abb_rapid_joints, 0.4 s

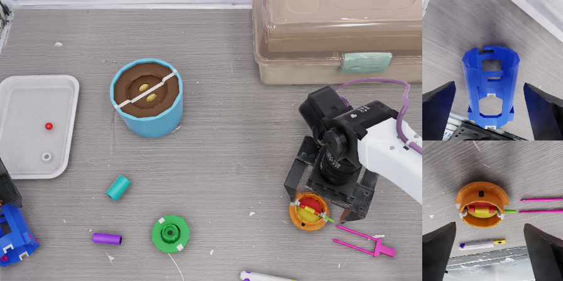R joints 27 100 69 -59 1 51, 245 -154 61, 1 -1 -100, -41 -91 0, 89. L joints 33 83 54 -46 -2 -2, 218 447 68, 21 15 -97, 56 -83 -1, 89. Camera 0 8 856, 42 4 -90, 2 -100 -4
T_ROB_R: MoveAbsJ [26.8,100.3,69.5,-59.1,1.0,50.9], vmax, fine, tool0;
T_ROB_R: g_MoveTo 88.9;
T_ROB_L: MoveAbsJ [32.5,83.0,53.5,-45.7,-1.6,-1.5], vmax, fine, tool0;
T_ROB_L: g_MoveTo 89.1;

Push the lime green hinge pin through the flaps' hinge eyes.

T_ROB_R: MoveAbsJ [26.8,101.1,67.7,-55.6,1.0,52.1], vmax, fine, tool0;
T_ROB_R: g_MoveTo 90.2;
T_ROB_L: MoveAbsJ [32.5,82.8,53.5,-45.7,-1.6,-1.5], vmax, fine, tool0;
T_ROB_L: g_MoveTo 89.8;
